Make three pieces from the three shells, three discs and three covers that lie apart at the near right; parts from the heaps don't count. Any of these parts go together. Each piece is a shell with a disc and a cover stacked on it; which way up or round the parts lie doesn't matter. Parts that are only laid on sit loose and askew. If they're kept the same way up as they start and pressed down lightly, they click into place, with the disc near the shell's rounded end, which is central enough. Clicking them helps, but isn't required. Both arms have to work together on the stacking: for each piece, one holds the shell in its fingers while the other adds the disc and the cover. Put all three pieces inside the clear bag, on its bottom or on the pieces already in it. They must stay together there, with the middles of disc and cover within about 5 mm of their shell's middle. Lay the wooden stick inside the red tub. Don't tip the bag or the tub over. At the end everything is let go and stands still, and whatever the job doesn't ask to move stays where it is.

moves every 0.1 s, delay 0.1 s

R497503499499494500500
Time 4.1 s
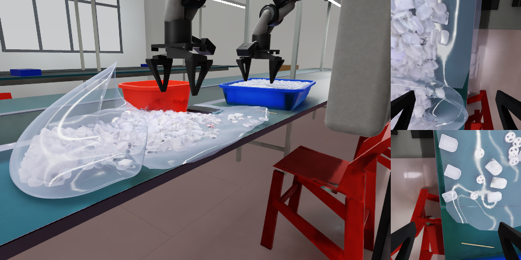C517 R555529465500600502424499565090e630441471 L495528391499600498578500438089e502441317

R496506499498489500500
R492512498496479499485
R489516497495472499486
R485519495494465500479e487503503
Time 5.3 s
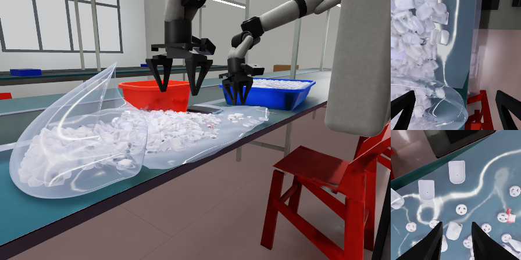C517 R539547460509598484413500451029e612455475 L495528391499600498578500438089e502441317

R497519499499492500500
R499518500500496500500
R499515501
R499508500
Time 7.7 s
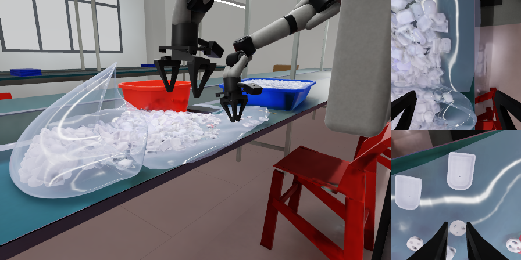C517 R537561460510598485419500442018e606465474 L498530396494600500568504427084e501439321

R500502497 L531512529500531506493e492495537
R501494497 L527511533501532508489
R501486498 L527510534501532509493
R503472496495501497506 L530513530499533508489
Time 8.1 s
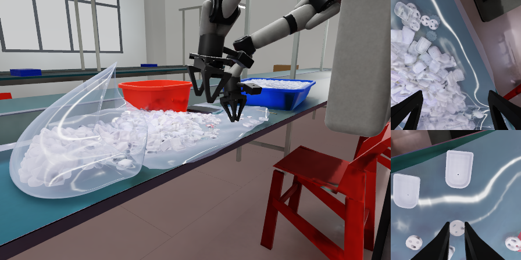C517 R536560460509598484418499442016e606465474 L511534408487599506531510406070e498440334

R507464498492502493500 L531515528499533507493
R511469495485503489500 L528514528499532508489
R511476493480505486500 L528516526498532509493
R511487493480505486500 L529515527498533509489
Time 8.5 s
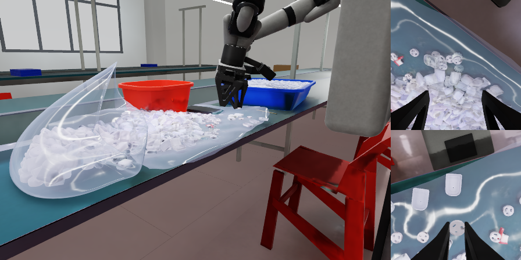C517 R540547457522591464415499447016e604462475 L525539424481597516481512403054e497443352

R507493487482502488500 L528516526499533509493
R504503490488501492500 L527516525499533509489
R503512494492501495500e483507495 L526517525498532509493
R502514496496500498500e485503496 L524515524499530508490
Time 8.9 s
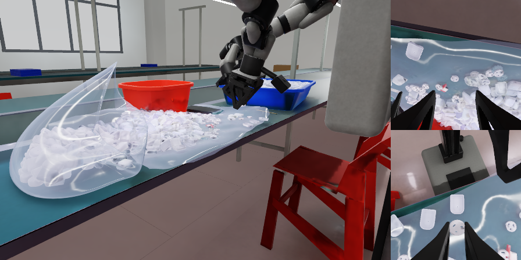C517 R542547454530580448414500450016e600465474 L536544435480595524444509418042e499445366

R501512498 L522514522499528508495
R497504498 L516515515498523507493
R499502499 L512514512499519506500
Re494493499 L504518504498512504500
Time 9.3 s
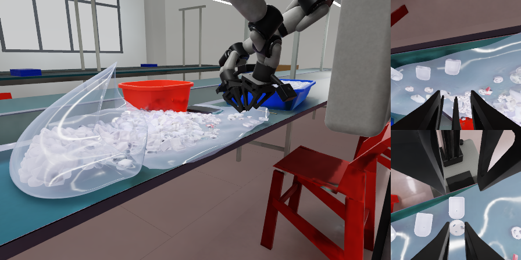C517 R542551453531578446414500449016e596466473 L546547445482593532419504442032e504446378

Re492491499 L499523498498507503500
R500498501 L495524495498503502500
R498496500 L496523493497501501500
L495515494
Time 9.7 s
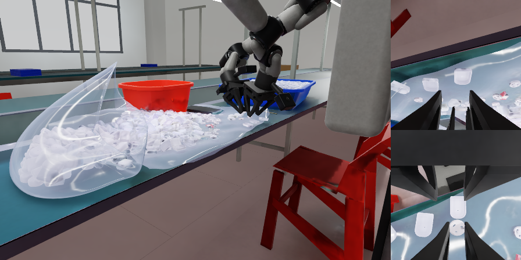C517 R542552454531579446413500450016e595465472 L548554447482592534414502448030e506450382

L493509494
L493506493
L493506493
R501501499 L492506493
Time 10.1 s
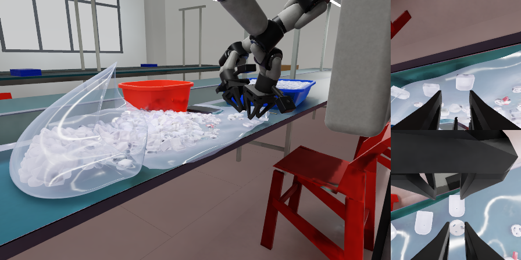C517 R542551454531579447414500450016e595464472 L549554447482593534414502448030e506451383

L493506493
L494504496
L496501499
L497501499
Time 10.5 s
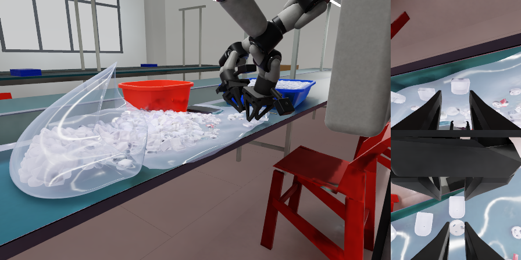C517 R542551453531579447414500449016e595464472 L548556446482593533414501449030e506451383

L499501498
hold
hold
hold
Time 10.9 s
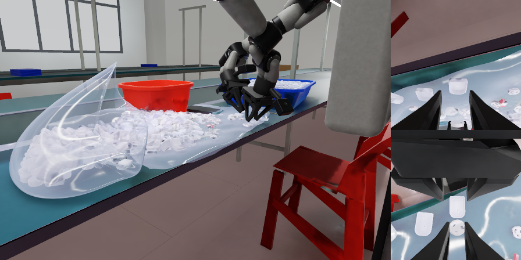C517 R542551453531579447414500449016e594464472 L547556446481593533414501449030e506450383

hold
L500503497
L499505494
L500508495
L500509500
L500506501
